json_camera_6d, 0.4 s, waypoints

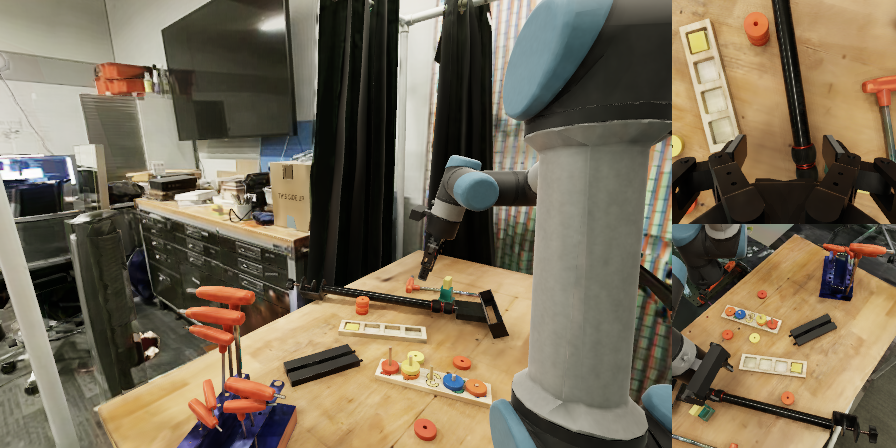R 238 125 864, -23 93 30, 44 -18 88, 68. Camera 465, -2 -97 -24
{"arm": {"position": [0.238, 0.125, 0.864], "rotation": [-0.866, -0.336, 0.369, 0.443, -0.177, 0.879], "gripper": 0.068}}

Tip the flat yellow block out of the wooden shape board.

{"arm": {"position": [0.123, 0.209, 0.803], "rotation": [-0.785, -0.619, -0.009, 0.179, -0.241, 0.954], "gripper": 0.068}}
